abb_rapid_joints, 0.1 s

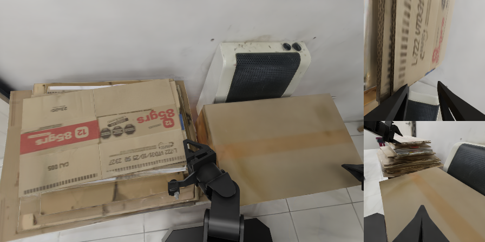R joints -2 41 6 -75 -14 63 -20, 365 -269 154, 46 87 -20, 88 -47 1, 0. L joints 5 -4 -7 106 114 43 41, 459 226 182, 82 33 -46, 43 18 89, 40. Camera 315 322 733, 38 -15 -92, -12 -99 11
T_ROB_R: MoveAbsJ [-1.6,41.1,6.1,-75.4,-13.6,63.2,-19.9], vmax, fine, tool0;
T_ROB_R: g_MoveTo 0.0;
T_ROB_L: MoveAbsJ [4.6,-3.7,-7.4,106.2,113.7,42.9,40.8], vmax, fine, tool0;
T_ROB_L: g_MoveTo 40.0;

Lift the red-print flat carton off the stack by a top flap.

T_ROB_R: MoveAbsJ [-1.6,41.1,6.1,-75.4,-13.6,63.3,-19.9], vmax, fine, tool0;
T_ROB_L: MoveAbsJ [1.7,-5.1,-6.2,108.9,114.3,43.0,40.5], vmax, fine, tool0;
T_ROB_L: g_MoveTo 39.9;
